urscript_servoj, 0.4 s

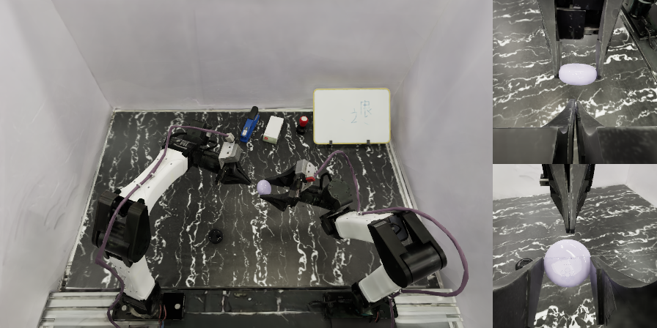R joints 22 92 29 74 -51 8, 291 -35 193, 26 96 12, 97 -26 1, 50. L joints -21 104 84 -43 73 61, 308 21 205, -22 -94 -26, -97 23 2, 0. Camera -123 31 975, 53 -1 -84, -1 -100 0
servoj([0.3913, 1.6140, 0.5024, 1.2939, -0.8962, 0.1444]) # right
rq_move(115) # right
servoj([-0.3685, 1.8214, 1.4648, -0.7582, 1.2699, 1.0694]) # left
rq_move(255) # left

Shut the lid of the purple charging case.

rq_move(147) # right
servoj([-0.3678, 1.8179, 1.4977, -0.7943, 1.3050, 1.1000]) # left
